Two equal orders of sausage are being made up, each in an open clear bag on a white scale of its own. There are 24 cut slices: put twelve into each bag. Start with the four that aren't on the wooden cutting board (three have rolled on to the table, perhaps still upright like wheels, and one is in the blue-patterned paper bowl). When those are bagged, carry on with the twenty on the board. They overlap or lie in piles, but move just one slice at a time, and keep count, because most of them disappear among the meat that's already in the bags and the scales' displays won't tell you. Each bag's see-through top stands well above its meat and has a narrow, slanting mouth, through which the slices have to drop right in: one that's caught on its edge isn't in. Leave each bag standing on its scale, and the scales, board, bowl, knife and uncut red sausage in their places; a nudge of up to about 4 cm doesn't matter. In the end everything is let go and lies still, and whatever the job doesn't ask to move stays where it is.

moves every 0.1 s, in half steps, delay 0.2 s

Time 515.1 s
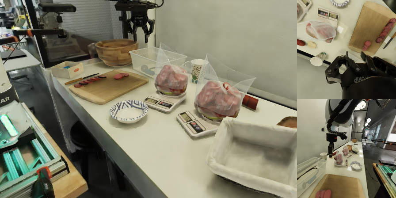C528 R486552481502600509408499540057e411436396

R378620559506532491506
R376618560506530491500
R384618557504528492500
R393618553505524494500
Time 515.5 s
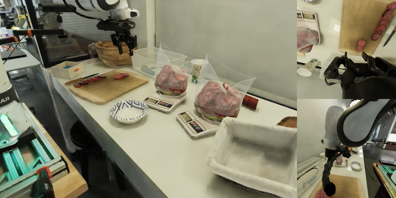C528 R466569490507599513415499553065e408438402

R433610537501518494500
R470602524499512496500
R513560505498508494500
R542524497498506494500
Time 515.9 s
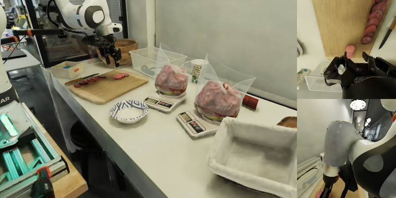C528 R447585497509598516421498561067e405442411

R543502499497506495500
R532494504
R522496507
R515498507
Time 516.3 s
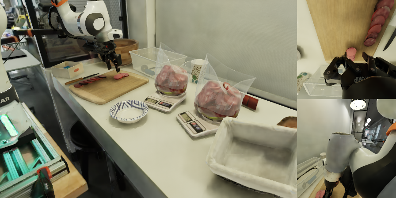C528 R449590496511598516422498563067e406445415

R513500505
R510500503
R506504501
R503504500
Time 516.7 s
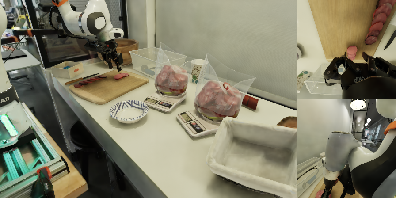C528 R451589496512598516422499563067e407445415

R500506503
R497506502
R498506501
R498506501
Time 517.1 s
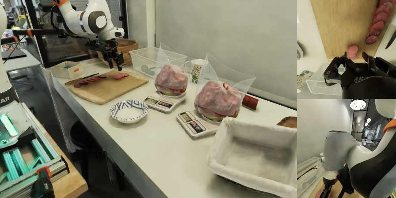C528 R452589496512598514423500564067e406445415

hold
hold
hold
hold
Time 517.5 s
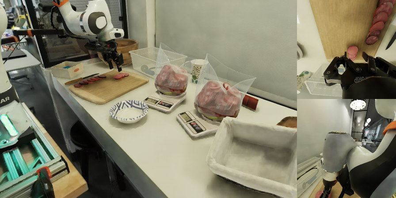C528 R451590497512598514423500564067e406446416

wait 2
R502516503
R505534507
R507548510
R509558513
R510554515
R508546514
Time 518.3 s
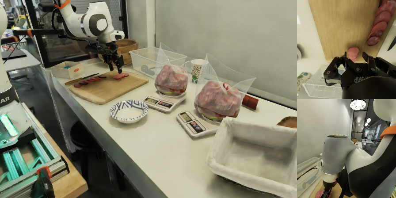C528 R452592496512598513423501564067e407447417

R506532513
R505520511
R504508509506500501500
R503502508506500501500
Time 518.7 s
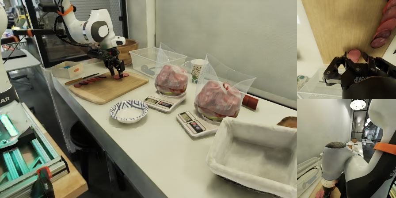C528 R452600497512599512423502563067e408452422

R502500506506500501500
R502500506
R501502504
R500502503
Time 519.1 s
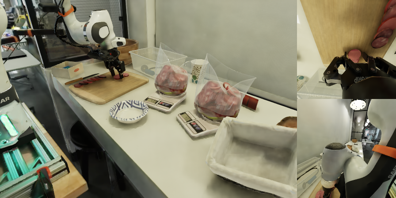C528 R453601498512598512423502563067e409453422

hold
hold
hold
hold
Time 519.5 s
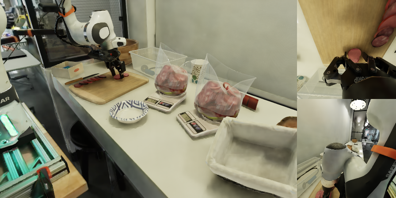C528 R453601498512598514423500564067e410453422

hold
hold
hold
hold
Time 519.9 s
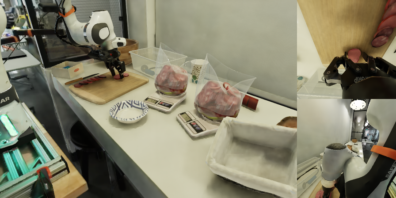C528 R453601498512598515423500563067e410453422

hold
R499498498500500500460
R499498498500500500460
R500480500500500500460
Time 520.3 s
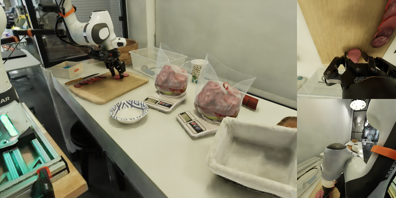C528 R453601498512598514422500563067e410453422

R500464500500500500460
R512428489500500500460
R523396477500500500460
R544388454498502501460
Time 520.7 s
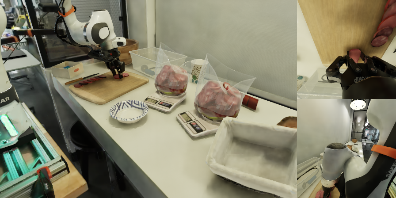C528 R453601499512598515422500563050e410453422

R559392434
R552418434
R537444442494500502490
R512468462494500502490
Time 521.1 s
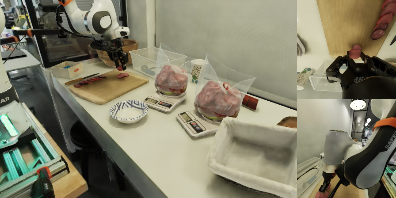C528 R461586496513598517423499563050e409445414

R497484478495500503490
R491492487495500503490
R490494490495500503490
R491492491
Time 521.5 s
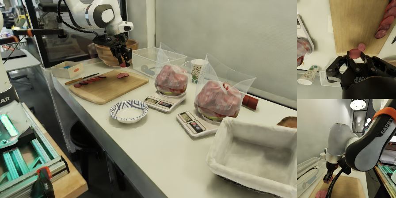C528 R465582491513598517423500564050e410442408

R493492493
R494492495
R496492498
R497494500
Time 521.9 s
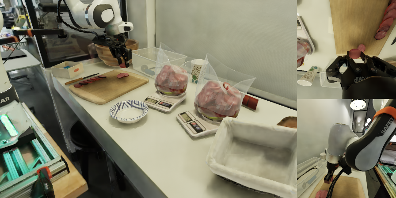C528 R464582490512598515423500564050e410442408

hold
hold
hold
hold
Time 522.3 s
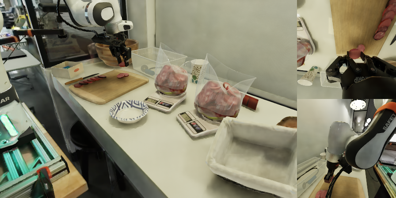C528 R464580490512598515423500564050e409441407

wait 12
R523468459500498500490
R544436417498496501490
R571394372496490501490
R587360338494484502490
R589346339492478503490
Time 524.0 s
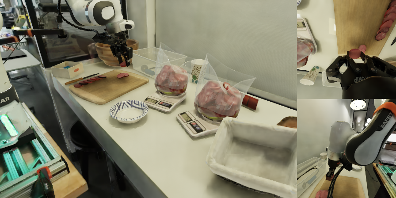C528 R467578485512598514422500563049e409439404

R583348351492472506490
R582358376490468507490
R587370394489466508490
R608384414489466508490
